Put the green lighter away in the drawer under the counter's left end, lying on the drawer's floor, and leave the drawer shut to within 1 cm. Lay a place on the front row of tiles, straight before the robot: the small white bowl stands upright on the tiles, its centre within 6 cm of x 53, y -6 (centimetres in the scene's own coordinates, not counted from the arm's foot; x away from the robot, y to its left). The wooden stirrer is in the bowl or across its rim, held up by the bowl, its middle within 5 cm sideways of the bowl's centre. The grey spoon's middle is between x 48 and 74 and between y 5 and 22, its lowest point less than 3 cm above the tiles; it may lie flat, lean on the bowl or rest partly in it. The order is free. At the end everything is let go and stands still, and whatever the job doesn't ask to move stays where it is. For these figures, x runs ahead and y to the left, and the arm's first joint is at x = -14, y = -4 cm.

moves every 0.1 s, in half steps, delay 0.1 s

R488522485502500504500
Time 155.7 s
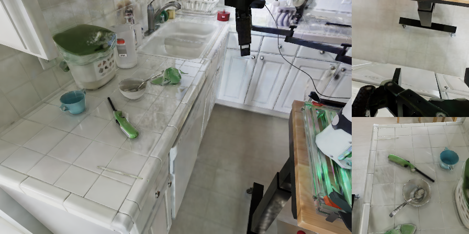C542 R551551380530595510481516403088e647466354

R477546468507500509500
R465566453509500513500
R462578444510500515500
R464578443512500515500
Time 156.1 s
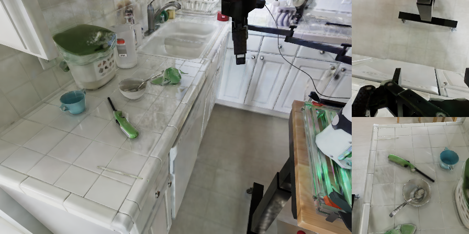C542 R547556376526596512481518404088e646466354

R465576447512500515500
R463574449512500515500
R461572454514498515500
R459572456514498517500
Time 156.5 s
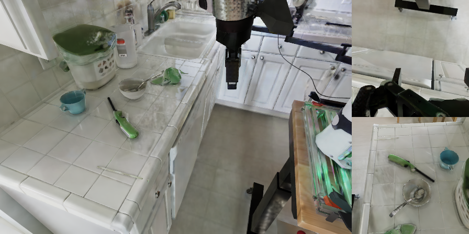C542 R542568366518597516479520404088e644466353

R471550475511498511500
R471550475513498511500
R467552473513500513500
R460562464516500517500
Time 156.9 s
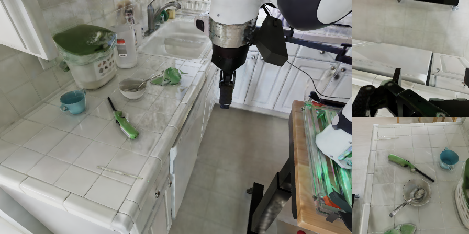C542 R538577361514597519479522405088e640466353

R457572456516498517500
R457576452514498517500
R457578452514498517500
R455576452512498517500
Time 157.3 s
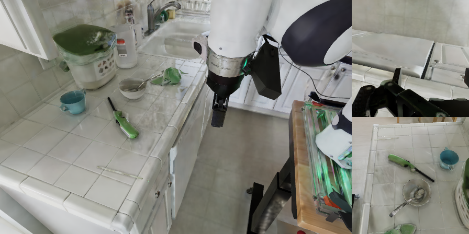C542 R533586354506597525477526406088e634467353

R455576452512498515500
R455576450512498515500
R453574448512498517500
R446572447512498517500
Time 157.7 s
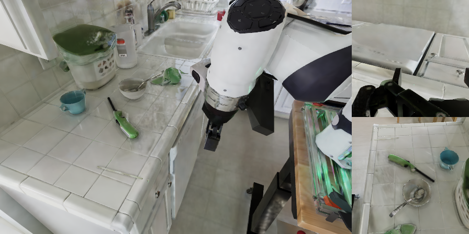C542 R527599346498595532475530408088e623469354

R442570444510498517500
R440572444510498517500
R438574444510498517500
R438576444510498517500
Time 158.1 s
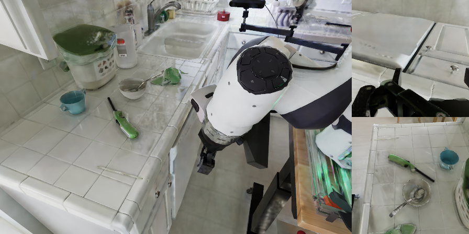C542 R522610339490592537473534410088e611474354

R435578450510500517500
R433580454512500519500
R432580461512500519500
R433582469514498519492
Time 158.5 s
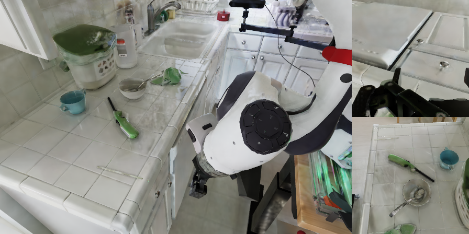C542 R516622331482589541471535411088e598481352

R433584475514496517492
R432584479514494517492
R431586489514494517490
R429586497514494519490
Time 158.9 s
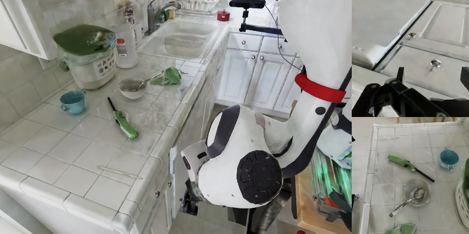C542 R510635327476586545470538412080e588491348

R432582503512494519490
R444560502510494515500
R450548501509494513489
R452536501507494513489
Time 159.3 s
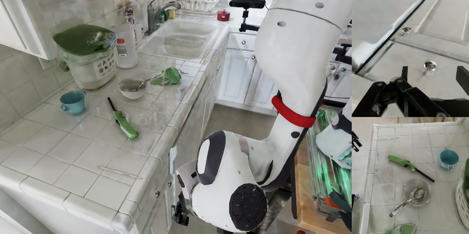C542 R504647327470582548470540413070e580501344

R454530503507496513490
R458526504507496513500
R462524504507496511500
R466520501507496511500
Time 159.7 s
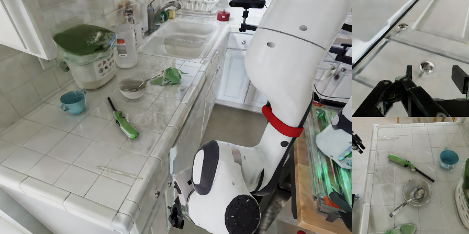C542 R501653327466580549470541414060e577506342

R468516501507496509500
R470514501507496509500
R470512501505496510500
R470512503505496510500
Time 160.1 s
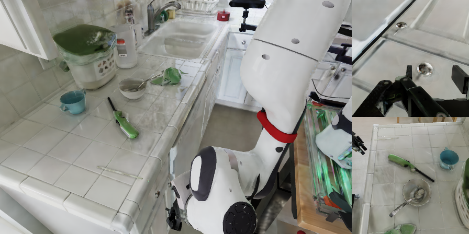C542 R499656328465579550470542414060e575509341

R472508503505498510500
R476502500505498508500
R478498498505498508500
R480496498503498508500
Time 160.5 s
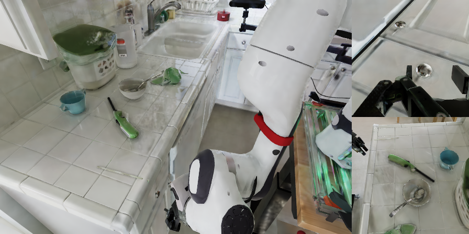C542 R498658328464578551470542414060e574511341

R480494500503498508500
R482494500503498508500
R484496502503498506500
R490500501
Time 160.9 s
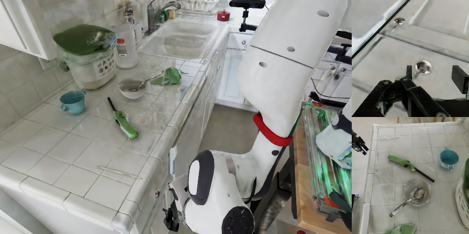C542 R496657328462577551470542414060e574511340

R494500501
R498502500
hold
hold
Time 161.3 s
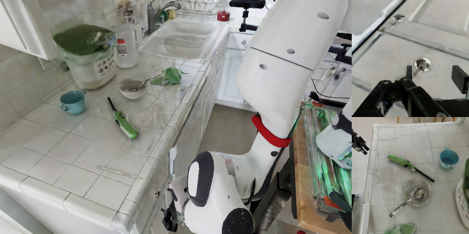C542 R495657328461576552469542415060e574512340

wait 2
R485514516500500500495
R471526529500500500495
R463534536
R465540534
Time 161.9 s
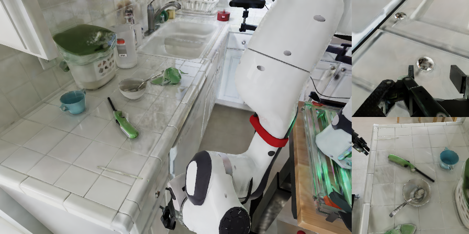C542 R493658331460575553469543415055e574513340

R470540525
R476536517496498496500
R481530512496498496500
R485524508496498496493
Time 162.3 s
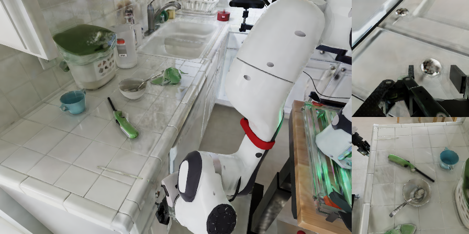C542 R489663335460574554468544416055e571518341

R489522507496496496493
R489520507496496496493
R489520509493498495500
R489520509493498495500
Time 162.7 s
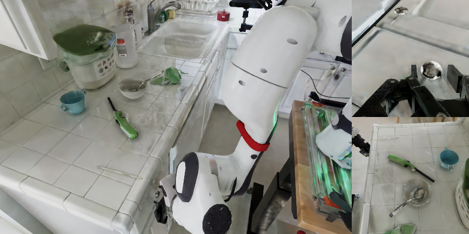C542 R488665337460574554468544416048e570521341

R492516505493498495500
R494512503495498494500
R498510500496496496500
R498506498496496496500
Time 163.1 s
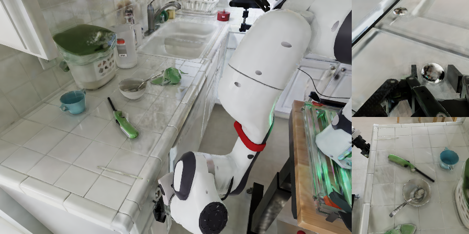C542 R487667338460575553468543416048e570522342

R498506498496496496500
R500504498496498496500
R500504500
hold
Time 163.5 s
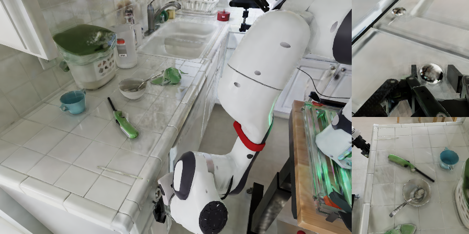C542 R487667338460575552469542415048e569522342

hold
R500500500500498498493
R500500500500500498493
R498500500500500498493
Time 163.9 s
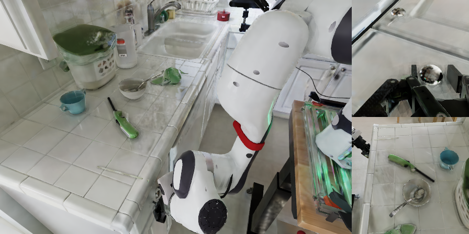C542 R487668338460576552469542415044e569523342

hold
hold
hold
hold
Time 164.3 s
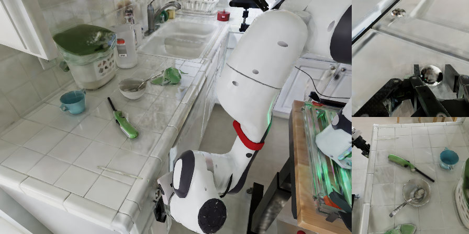C542 R487668338461576551470542414041e569523343

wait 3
R498498500500500500495
R498498500500500500495
R498498500500500500491
hold
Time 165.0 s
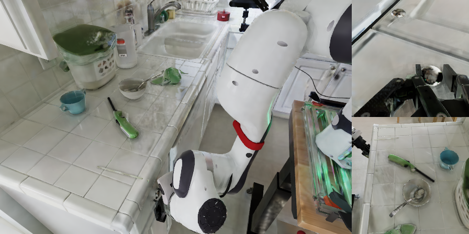C542 R487668338461576551470542414036e569523343

R498498500500500500491
R502494498498500500494
R517494492498500500467
R531494487498500500467
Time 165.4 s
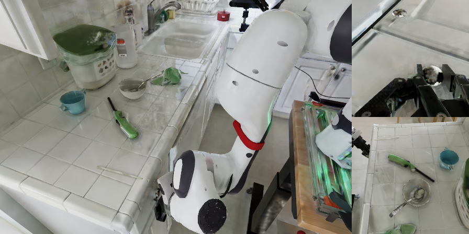C542 R487668338461576552470543415033e569523343

R560494476498500500467
R587494467
R612494457
R635494448
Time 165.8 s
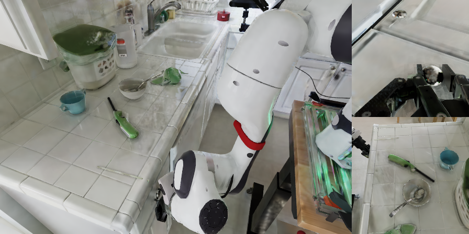C542 R488668337461576552470543415033e570522342

R651494443
R653494442
R655494442
R651494443
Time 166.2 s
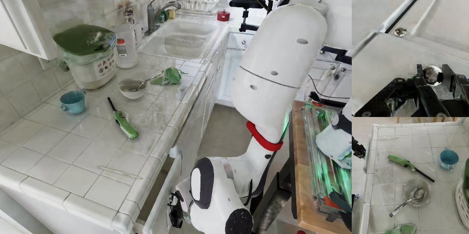C542 R501668333461576552470543415033e572517339

R645494445
R643494445
R643494445
R639494448
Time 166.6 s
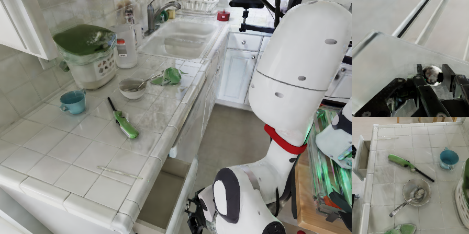C542 R516668327462576553469544415033e575513335

R635494448
R628494451
R616494456
R603494462
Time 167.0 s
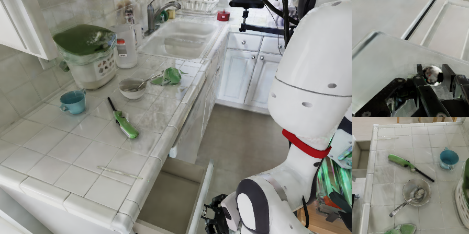C542 R529668322461575553469544416033e578511332

R591492465
R574492472
R568492475
R564492475
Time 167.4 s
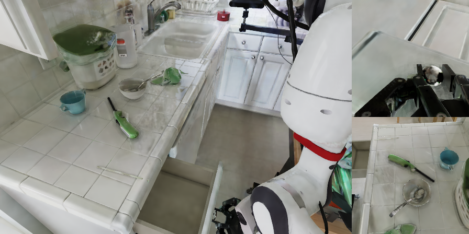C542 R536668320461575553469544415033e579510330

R566492475
R568492475
R570492475
R570492473
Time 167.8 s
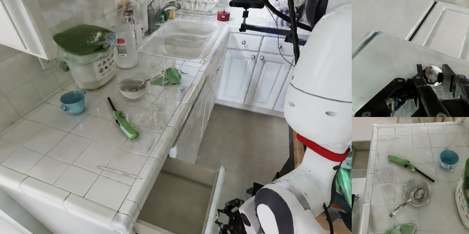C542 R538668319460575553470544415033e580510329

R566492475
R560492478
R556492478
R552492481
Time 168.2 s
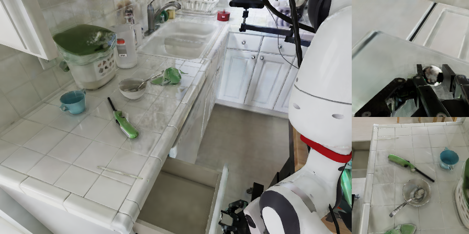C542 R540668318460575553470544415033e580509328

R550492481
R550492481
R550492481
R550492481
R550492481
R550492481496500498525
R550492481496500498525
R550492481496500498525
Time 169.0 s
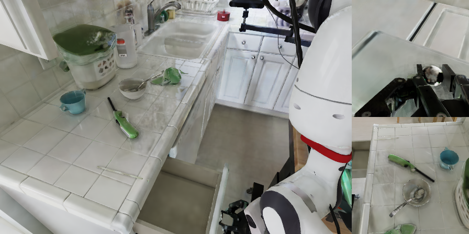C542 R541668318460575553470543415036e580509328

R547490487498502500518
R535488505500504502506
R520486518
R502482524
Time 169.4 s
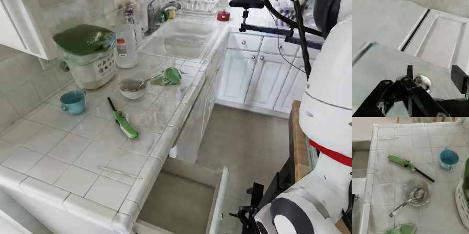C542 R547669313461577550471541414058e581509326

R492482523
R489486515
R493494507
hold
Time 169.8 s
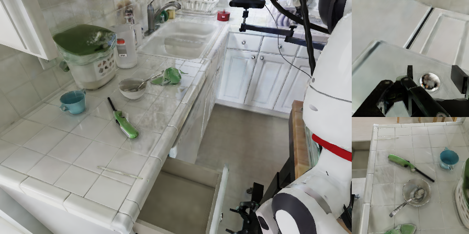C542 R547667316460576551469542414058e583507326

R502506500
R496472484
R489436471
R484394463495500492500
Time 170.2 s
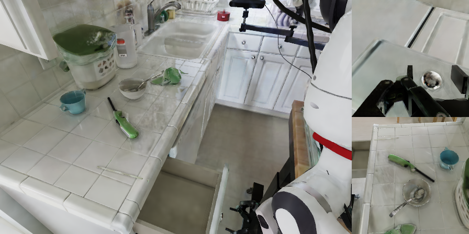C542 R547666316461576552468542415058e584505327

R482362462489502489500
R483342474480504482500
R487336487474506479500
R469346515470510479500
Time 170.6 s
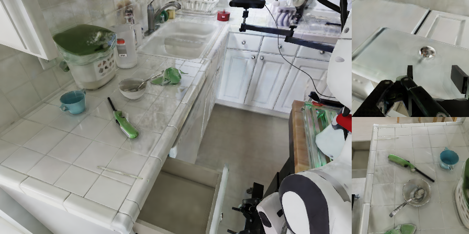C542 R544648309468581549467539414058e591493333

R453362537468514481500
R441404554475514488500
R434442559479512494500
R435474557483512496500
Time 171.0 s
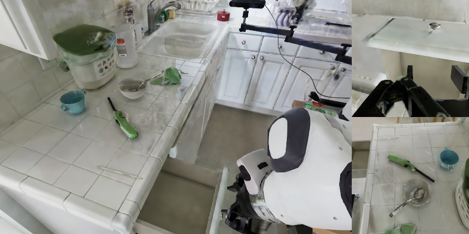C542 R537628315479590539463530412058e603479345

R455494533487508495500
R449498531487508495500
R437492532488508497500
R420488542488510497500
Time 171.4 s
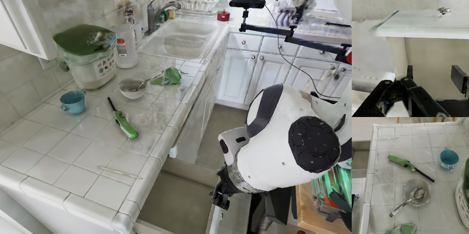C542 R531625324484592535457525414058e604478350

R427488532490506499500
R421488534490506499505
R421492536488508499505
R412492543488510499505
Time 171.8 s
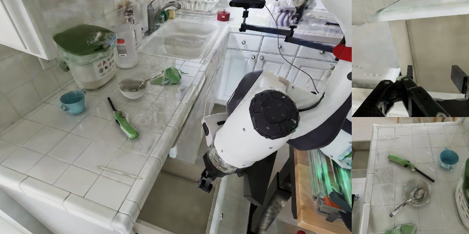C542 R524623331486594532452522415061e603478354

R425498532490508499500
R421500534488508497500
R417504534488508497500
R406506542485510495500
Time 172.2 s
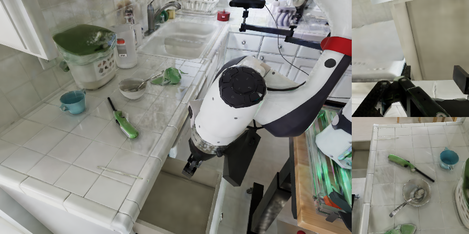C542 R516619339488595529446519418063e602478357

R419512532488506497500
R415514537488508497500
R413514539487510495500
R406510546487512495500
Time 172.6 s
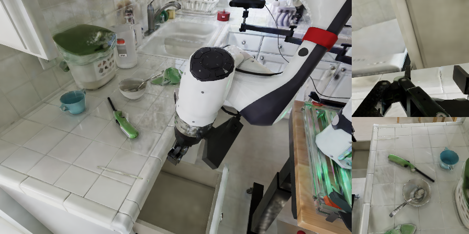C542 R508617346490596525441515420063e600479360

R419512536489508495500
R416512541489508495505
R414512545489508495505
R407508552487510495505
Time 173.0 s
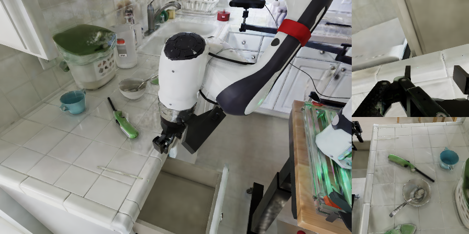C542 R499616353492597521436511424066e597482364

R420512542489508495500
R418512544489510495500
R414514547489510495500
R407510554487512495500
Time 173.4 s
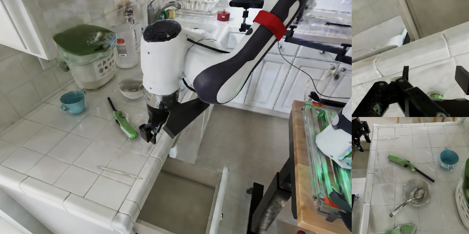C542 R491614360494598517432508427068e593485367

R420514544489508495500
R416514549489508495500
R415514553487510495500
R408512560487512495500
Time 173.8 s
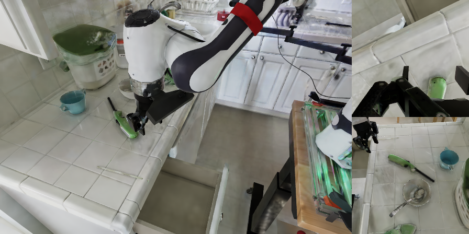C542 R482612367495599514428506431068e589489371

R420514548489510495500
R417516553487510495500
R415518553487510495500
R411516559487512495500
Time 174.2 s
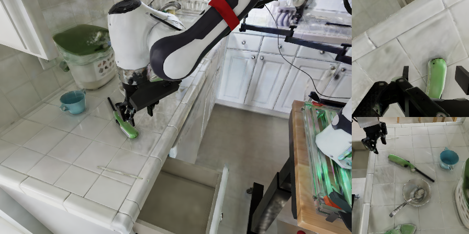C542 R474609374497599510423504436068e585494374

R421518552490510497500
R426520548490508497506
R434522543490506497506
R440522538490506497506
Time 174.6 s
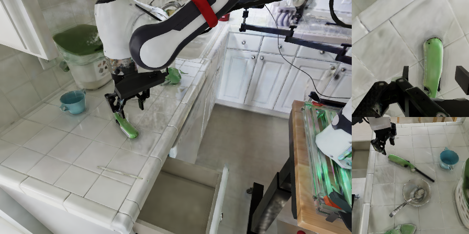C542 R466608381498600506420502440071e580501376

R446522538492506497500
R451524535492504497500
R459524530494504497500
R463526528494502497500
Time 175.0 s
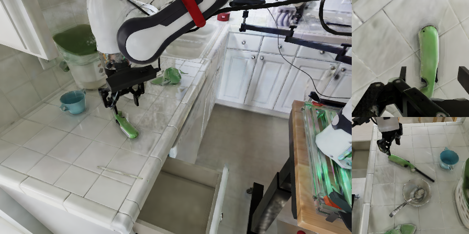C542 R460607384499600503418501443074e577506378

R464526526494502497500
R466524526494502499500
R466524526494502499500
R472526521
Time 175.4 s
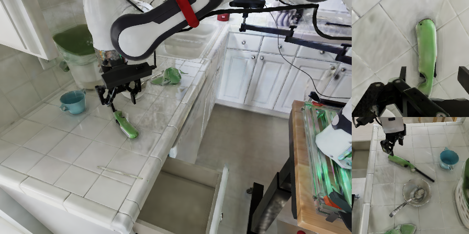C542 R458606386499600501417500444074e575510379

R478528518
R482528516
R485528514
R483524512
